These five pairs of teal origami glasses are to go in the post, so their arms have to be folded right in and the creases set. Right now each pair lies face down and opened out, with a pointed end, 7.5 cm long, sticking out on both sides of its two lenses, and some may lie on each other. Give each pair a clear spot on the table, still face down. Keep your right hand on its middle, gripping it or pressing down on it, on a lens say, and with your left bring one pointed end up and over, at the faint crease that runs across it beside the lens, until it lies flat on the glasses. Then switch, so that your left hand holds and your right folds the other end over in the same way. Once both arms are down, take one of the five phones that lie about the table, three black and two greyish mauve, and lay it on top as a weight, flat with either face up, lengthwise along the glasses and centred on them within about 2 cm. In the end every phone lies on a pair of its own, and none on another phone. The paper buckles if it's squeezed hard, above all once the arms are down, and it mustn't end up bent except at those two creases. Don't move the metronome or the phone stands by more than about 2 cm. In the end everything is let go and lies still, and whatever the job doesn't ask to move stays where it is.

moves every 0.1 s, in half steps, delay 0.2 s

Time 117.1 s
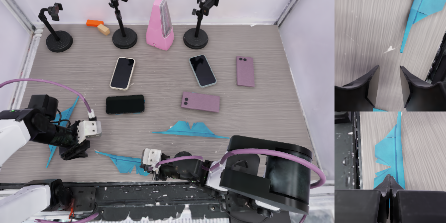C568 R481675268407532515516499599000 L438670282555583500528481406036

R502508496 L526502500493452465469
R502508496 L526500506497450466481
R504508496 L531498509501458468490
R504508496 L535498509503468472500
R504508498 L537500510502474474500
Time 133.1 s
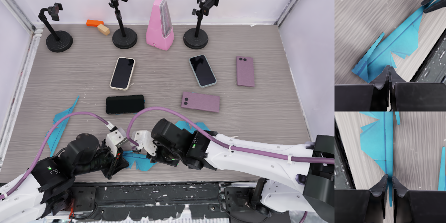C568 R499673275446584505514503599012 L472674272570566526560465428000

R479484510504498504500 L495508489
R504478504501512512500 L495508489
R532476497498526518500 L495508489
R539478496498528516500 L495508489
R553484497496534518500 L495508489
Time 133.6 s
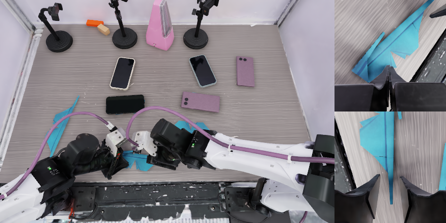C568 R501673274448585505515503599035 L472674272570566527560465428000

R546490504496538518500 L495508489
R554502505493540515500 L495508489
R548502507492544517500 L495508489
R531496511494548522500 L495508489
R517498512494540518500 L495508489
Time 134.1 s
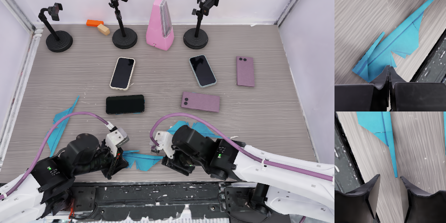C568 R512671271444582513532507595035 L472674272570566527560465428000

R506498517494542518500 L495508489
R498496526494548520500 L497508490
R498500526492554521483 L497508490
R498498524494558524483 L497508490
R496496522494560526469 L497508490
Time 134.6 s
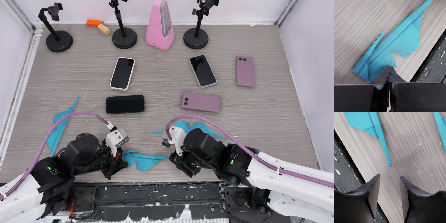C568 R514672272443579522551513585031 L472674272570566527560465428000

R494494522493562527480 L497508490
R490494519493562527490 L497508490
R486496517493560527500 L497508490
R486496517493560527500 L497508490
R488498517495562528500 L497508490
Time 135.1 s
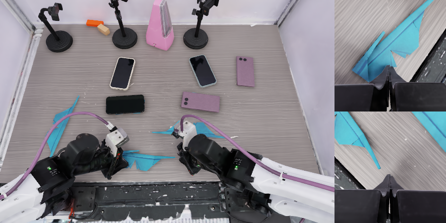C568 R514672274445575537574522564000 L472674272570566527560465428000

R490500517496564526500 L497508490
R492502517494564526500 L495508489
R496504520494564526500 L495508489
R498504522494564526500 L497508490
R500502520496550520500 L497508490
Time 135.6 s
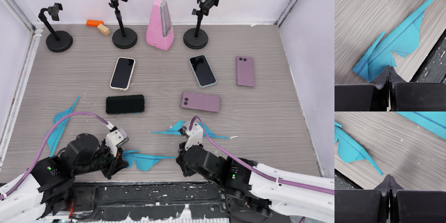C568 R512672274451572550587532538000 L472674272570566527560465428000

R502502518498536516500 L497508490
R502498516501524512500 L497508490
R501496514503516510500 L497508490
R501498510503512508500 L497508490
R501498510503510506500 L497508490
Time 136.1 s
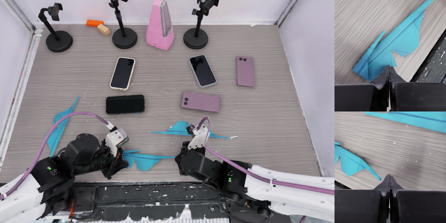C568 R512673276457571556590538521000 L472674272570566527560465428000

R501500506503506506500 L497508490
R504502504 L497508490
R502502500 L495508489
R500500500 L495508489
L497508490
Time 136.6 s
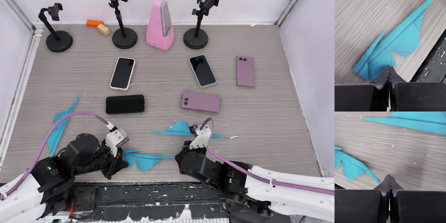C568 R512673277457569559590540518000 L472674272570566527560465428000

L497508490
L497508490
L497508490
R484496502 L497508490
R467492507 L497508490
R463482509 L497508490
R459464510500500500500 L497508490
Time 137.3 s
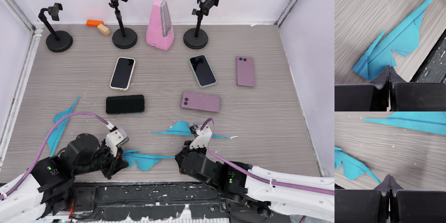C568 R512674277458569559590540518000 L472674272570566526560465428000

R452448514 L497508490
R457450512502502502500 L497508490
R447464509500502502500 L497508490
R439478506500502502500 L495508489
R433492506 L495508489
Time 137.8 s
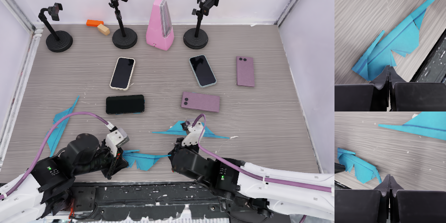C568 R504668278456567559589542519000 L472674272570566526560465428000

R429496507 L495508489
R426494513 L495508489
R422490517501502508500 L497508490
R430496519503502510500 L497508490
R436500520503502510500 L497508490
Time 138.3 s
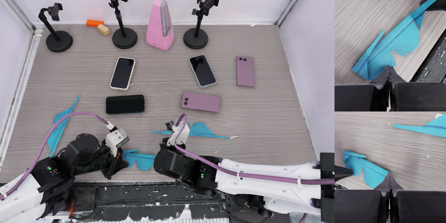C568 R494671278458570558590538519000 L472674272570566526560465428000

R450506515503502508500 L497508492
R461508512501502506500 L497508492
R471506507501502506500 L497508492
R480506504 L497508492
R488514501500500502500 L495508491
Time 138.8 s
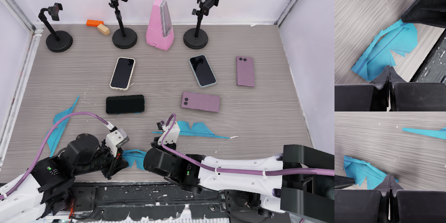C568 R489675280458569559590539519000 L472674272570566526560465428000

R496520498 L497508492
R492492497500500504500 L495508491
R490462499501498510500 L495508491
R490458499501498510500 L495508491
R506430482498498502500 L512482505503502492500
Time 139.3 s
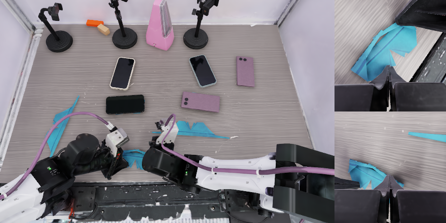C568 R487674281456566560589542519000 L472674272570566526560465428000

R524414462495498489500 L528458519511504485500
R532426455493500485500 L530446521516504481500
R528438462497502490500 L532440523518502478500
R532470477497504490500 L532436523520502478500
R536492483497504488500 L534432527522504476500
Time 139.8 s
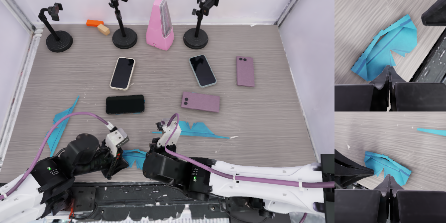C568 R488660275452565559587545521000 L472675272570566526560465428000

R527490487499504492500 L538430528523504474500
R521486488498504496500 L539428530523504472500
R519484490 L541426530525504472500
R519486490 L541424530525504472500
R519488490 L539424530525504472500
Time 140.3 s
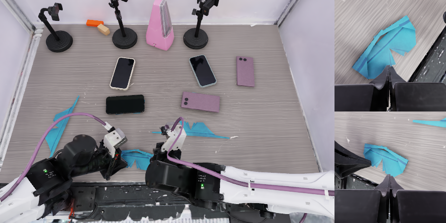C568 R491659271455568558589542520000 L471672272571564529560466427000

R515490493 L540430528523504474500
R512494499 L538432526521504474500
R510496503 L538436526520504476500
R510496503 L538436526518504476500
R508494503 L538436526518504476500
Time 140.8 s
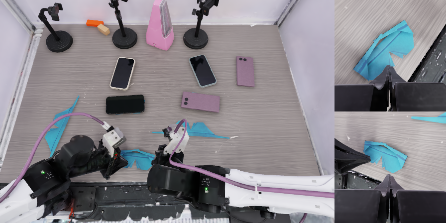C568 R493658270456568558589542519000 L472671273572562530559467427000

R508494503 L538436526518504476500
R506494503 L536438524518504476500
R502492502 L536440524518504478500
R498492502 L530448519514504481500
R496492502 L525460514509504487500
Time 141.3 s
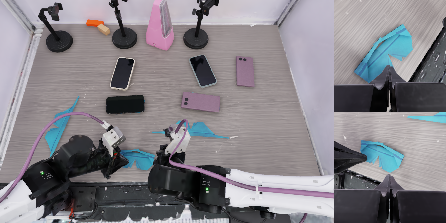C568 R494658270458569559590540518000 L473668274575558532558467425000

R494492501 L515474509505502490500
R494492501 L508490503
R494492501
R494494501 L496506498
R496496502 L496508498
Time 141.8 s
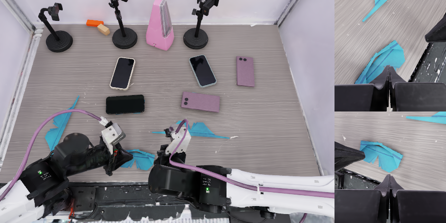C568 R494658270458569559590540518000 L477662276579550534554468422000

L496508498
L496508498
L496506498
L496506498
L496506498
L496508498
L496508498
R520500522501504494516 L481492508503506506500
R542500544501508486516 L466474517509512509500
R547500551502508484514 L464466523511514509500
R561502558502506482516 L455464530517520508500
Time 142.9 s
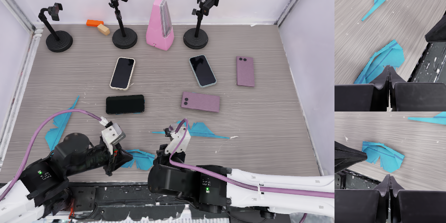C568 R495657272459569560590540517014 L475663277578553533554467423000

R563506554500502482515 L447480525517526508500
R571510555498500482510 L435492528515528509500
R555518531496496484500 L456494514511526507500
R558528528494492481512 L463494511512530505500
R564536528492492479512 L461492512514532503500
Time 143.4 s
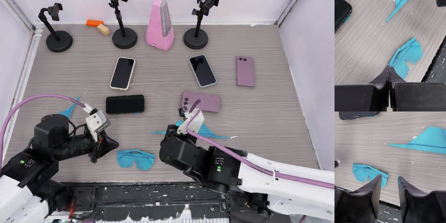C568 R505653287468568566593536508030 L463658287576554536555475420000

R577538539492492479509 L443488531516528504500
R564536526492494483500 L460488522514524501500
R558536522492490483509 L464492515514528501500
R556534523491488485509 L460490514516528502500
R567536537491490485506 L445484531518526502500
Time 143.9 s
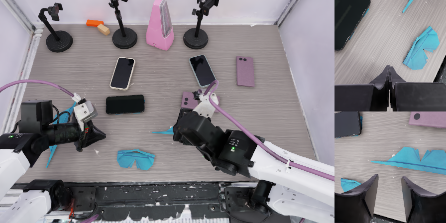C568 R515653297474569567595530505044 L454659292577556529548480414000

R554532525493492487500 L460486522514520499500
R544528524495488489511 L467490513514524501500
R544526528495488491511 L465488513516524502500
R554526543495490491508 L451486525514524501500
R543526532495492493500 L464490519510518499500
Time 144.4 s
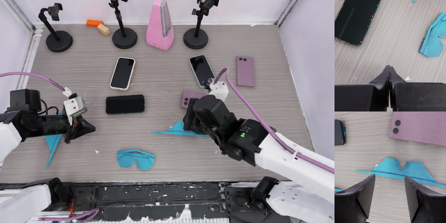C568 R525654306479572566597524504060 L444658298577558527540488409000

R533526529495488493509 L480490504510520499500
R533524535495488493509 L490488495510520499500
R545520551497490494506 L486488501512520501500
R534514543498492498500 L488488501508514501500
R526504547500488498509 L495492493504510498500
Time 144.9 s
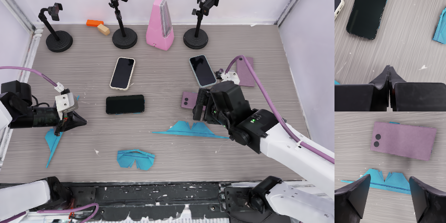C568 R538657315486574565598519499068 L437658304577559524532497405000

R523498554502488500509 L501492488500506496500
R536500568502490498507 L503494488496504496500
R529502553502492500500 L503494488496502496500
R527504549502490498509 L503494490494502495500
R527502553502488498509 L503494490
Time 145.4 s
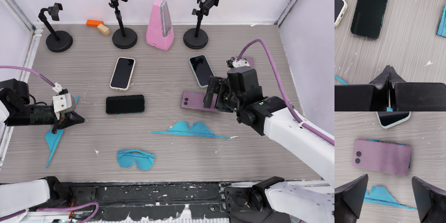C568 R548657325491575566599515496077 L436658304577559523528500404000

R538502568502490498506 L503494494
R529502553502492500500 L503496494
R529504551502492500500 L502498498
R531504553502490498500 L502498500
R542506568502492498500 L502498502
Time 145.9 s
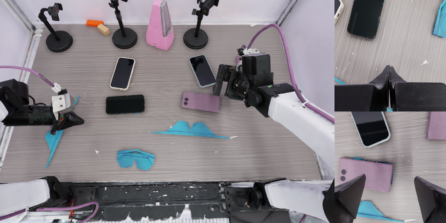C568 R557657334494575566599512495085 L436657303578559521528497404000

R533508553502494498500 L502498502
R531510551502492498500 L502498502
R531510555504492498500
R541510570504494498500
R535510556504494498500
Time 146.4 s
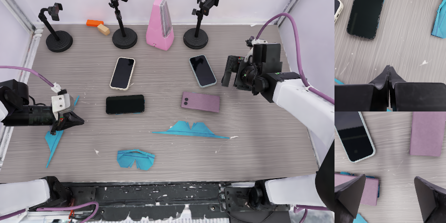C568 R565657344497575566599509494085 L436657303578558521528497404000

R535514554504494498500
R535516556504494496500
R545518571504496496500
R535516556504496496500
R532522547504496496500
